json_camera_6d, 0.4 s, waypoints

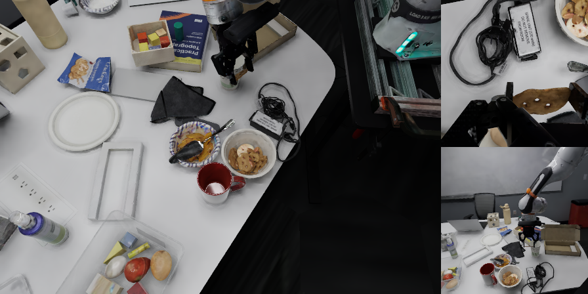R 60 -198 809, 28 67 69, -72 62 -31, 64. Camera 785, 1 -46 -89
{"arm": {"position": [0.060, -0.198, 0.809], "rotation": [0.637, 0.408, -0.653, -0.717, 0.624, -0.310], "gripper": 0.064}}

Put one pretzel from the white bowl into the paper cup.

{"arm": {"position": [0.043, -0.240, 0.839], "rotation": [0.651, 0.378, -0.658, -0.700, 0.634, -0.328], "gripper": 0.063}}
